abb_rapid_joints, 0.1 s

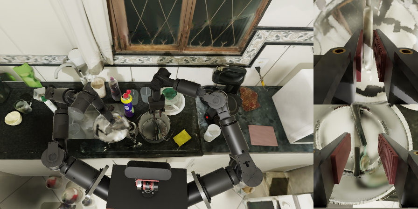R joints 28 87 -23 -49 131 82 51, 409 -19 301, -2 -4 -100, 23 -97 4, 34. L joints -6 53 -51 -114 -111 118 -69, 297 251 415, 6 -6 -100, -66 -75 0, 12. Camera -131 -18 1432, 48 1 -88, 5 -100 2
T_ROB_R: MoveAbsJ [28.4,86.9,-22.9,-48.9,131.4,81.9,51.0], vmax, fine, tool0;
T_ROB_R: g_MoveTo 33.9;
T_ROB_L: MoveAbsJ [-6.2,52.8,-50.6,-114.5,-111.4,117.9,-69.2], vmax, fine, tool0;
T_ROB_L: g_MoveTo 12.1;

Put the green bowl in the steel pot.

T_ROB_R: MoveAbsJ [25.4,84.4,-26.5,-42.6,134.9,81.7,53.8], vmax, fine, tool0;
T_ROB_R: g_MoveTo 35.4;
T_ROB_L: g_MoveTo 0.0;
